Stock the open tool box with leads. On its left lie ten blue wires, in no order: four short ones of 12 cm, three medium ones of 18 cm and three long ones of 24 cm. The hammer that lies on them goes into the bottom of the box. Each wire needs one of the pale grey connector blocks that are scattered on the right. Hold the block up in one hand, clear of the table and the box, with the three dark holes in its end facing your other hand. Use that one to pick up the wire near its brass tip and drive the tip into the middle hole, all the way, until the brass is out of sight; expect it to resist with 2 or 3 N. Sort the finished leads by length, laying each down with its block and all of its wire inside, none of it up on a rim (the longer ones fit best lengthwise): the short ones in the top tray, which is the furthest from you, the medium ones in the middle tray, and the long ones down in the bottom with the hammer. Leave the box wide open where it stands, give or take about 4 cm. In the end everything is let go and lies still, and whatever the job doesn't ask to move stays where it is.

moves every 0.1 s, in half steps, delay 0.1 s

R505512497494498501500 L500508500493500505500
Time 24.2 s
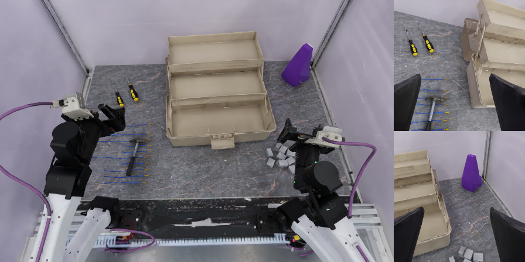C560 R578654348521482596598505480089 L431656361507512599595470497088

R509522495485498504500 L498516498486500510500
R509550495473494504500 L496532497477498515500
R503564494465488505500 L493538495473498518500
R497572493460482508500 L491538493473498520500
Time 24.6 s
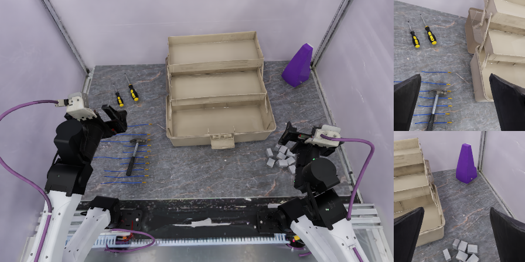C560 R581662349524494597597501476089 L431663361507524597597474500088

R489576494458478510500 L487536490472498522500
R484582496456476509500 L487534490472498522500
R478586497456472507500 L487532490472500522500
R478586499456472507500 L487532490472500522500
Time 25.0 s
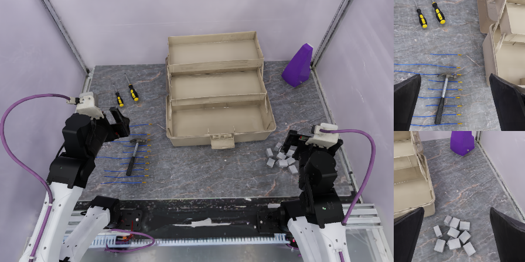C560 R584674348522514597597498478089 L430671360504538592598482503088

R480580497462472508500 L487530490477500521500
R478562499471474506500 L489516492483500516500
R480556499475476504500 L489512494486500514500
R480550501477476503500 L488508496488500512500
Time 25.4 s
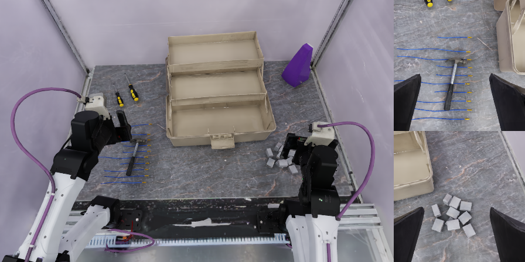C560 R584686347516533593599499484089 L430679359501552585599490504088

R486546500479480503500 L490506498488500512500
R492540501482484501500 L490500498492498511500
R492532501486484502500 L490494498495498509500
R491526503490484500500 L492490499497500508500
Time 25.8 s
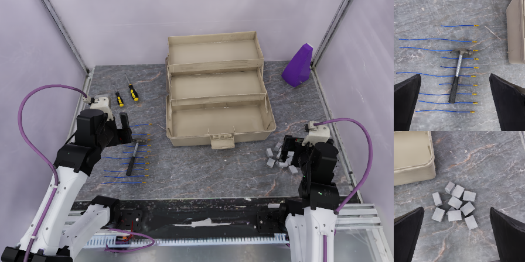C560 R583693347509543590600499490089 L429685358499561580600495505088

R493522503490486500500 L494490501497500508500
R493522503490486500500 L493488503499500508500
R493520503492488501500 L493490503499500508500
R496516501494488499500 L493486503499500506500
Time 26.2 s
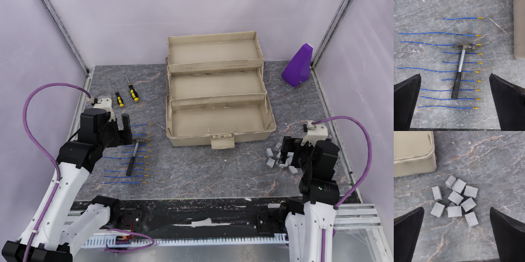C560 R584696347506549587600500494089 L428688358498565576600498505088

R494512501496490499500 L493484503
R493508503498490500500 L495482503
R493506503498492500500 L495478503
R493504503498494500500 L495476503506500503500
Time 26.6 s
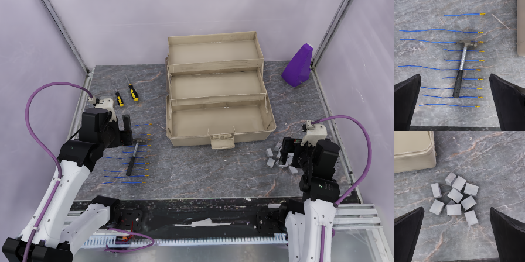C560 R584698347504551586600500496089 L428689358497567574600499504088

R496502501 L495476503506500503500
R496500501 L495476505506500503500
L495476505506500503500
R495500503 L495478505506498503500
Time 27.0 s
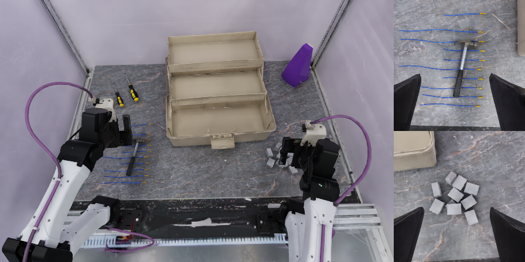C560 R584698347503551586600499496089 L428688358497567575600500504088

R495500503 L497484504
R496498501 L498492502
hold
hold
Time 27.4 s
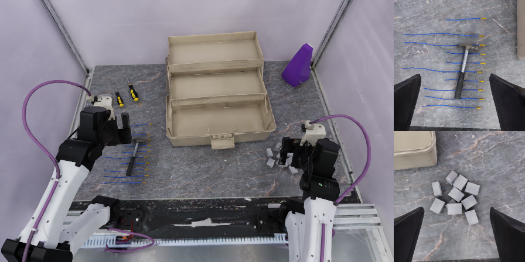C560 R583699347502552585600499497089 L428686358496565576600501505088

hold
hold
L506530503504506499484
L508560503509512497484
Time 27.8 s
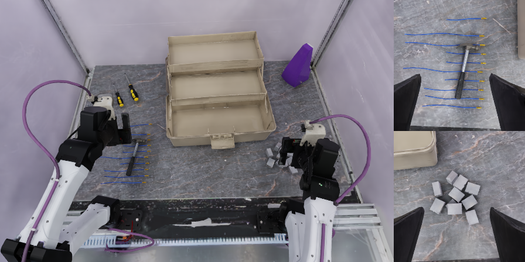C560 R583699347502552585600499498089 L428686358495565576600501505086

L511578506511514496488
L517592511515518496476
L521582523521520495477
L520578527525522494483
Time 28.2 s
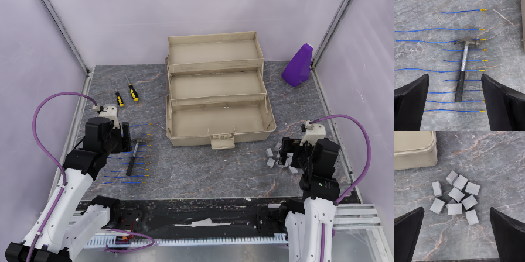C560 R583699347502552585600499498089 L429698357500564577600501499059

L516550525523518495500
L516534527523516495481
L520524527523516495482
L519534523521514495487
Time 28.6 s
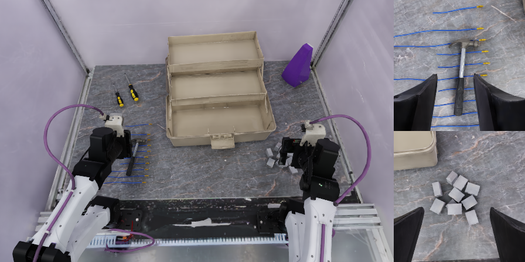C560 R583698347502552586600499498089 L430707359505558581600501493039

L516536515517514497500
L512530514517512497500
L510522514515510496500
L508516511510508498500
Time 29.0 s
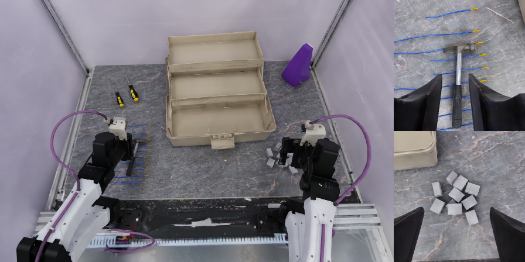C560 R583698347502552586600499498089 L431712360509554584599501489033

L509516509509508497493
L509520507509508497493
L510528503509508497495
L508532501507508497500
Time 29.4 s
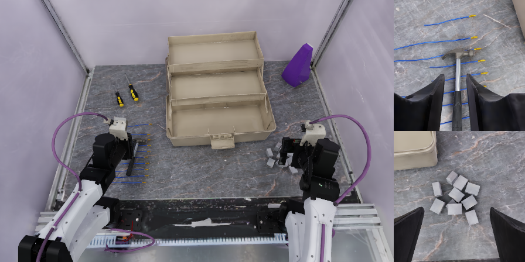C560 R583698347502552586600499498089 L432713362511549586599501487026

L506522501507506497500
L506514501507506497500
L504510501504504499500
L504512499
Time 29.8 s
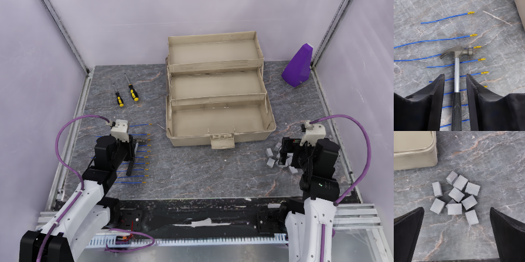C560 R583698347502552586600499498089 L433715362512549586599501486026

L505514497
L503514496
L503514496
L502508498
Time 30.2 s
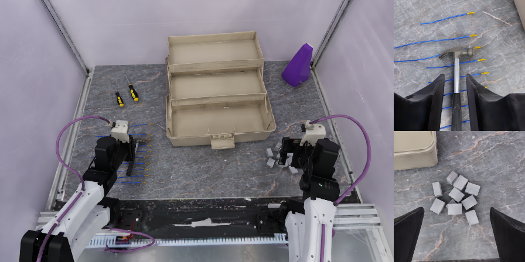C560 R583698347502552586600499498089 L433716362513548587599501485026

hold
hold
hold
hold
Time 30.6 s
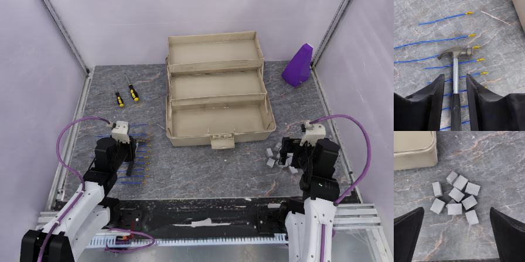C560 R583698347502552586600499498089 L433716362514547587599501484026

L500504498
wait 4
L498512498496500499500
L498524498492500501500
L496548497486498502500
L496566497479498503500
L496558497484498502500
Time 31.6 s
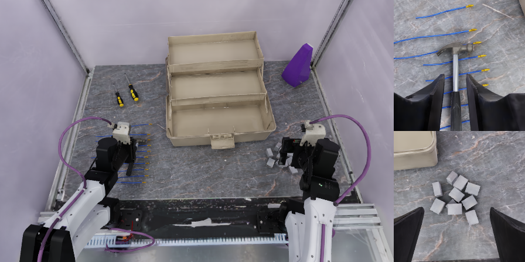C560 R583698347502552586600499498089 L433721361513552584599501484026

L498536502490498500500
L498504510
L500488516508498499500
L500488512506498499500
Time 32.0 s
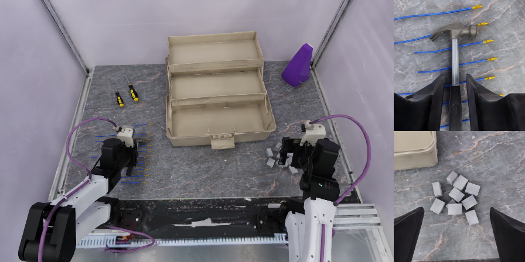C560 R583698347502552586600499498089 L433729360512560579599501484026

L499490508
L499496506
L499498504
L499506504498498500500
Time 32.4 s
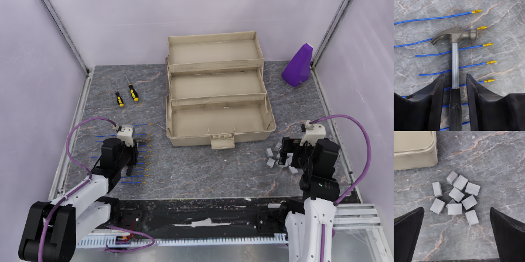C560 R583698347502552586600499498089 L433728361513559580599501484026

L500514502
L500518502494498501500
L500516502
L499512504496498499500
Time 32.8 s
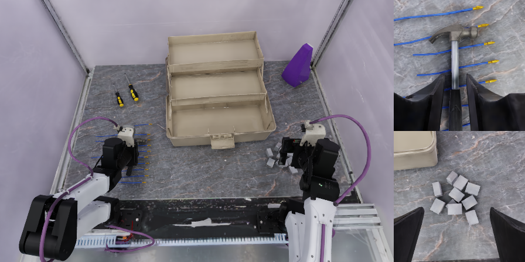C560 R583698347502552586600499498089 L433731361512561578599501484026

L497508506
L497508504
L499504504500498500500
L499502504
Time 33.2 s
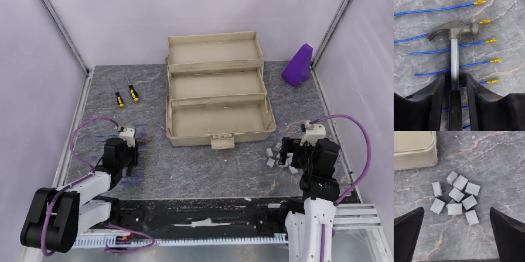C560 R583698347502552586600499498089 L433733361512563577599501484026

hold
hold
hold
L498500502498498500491
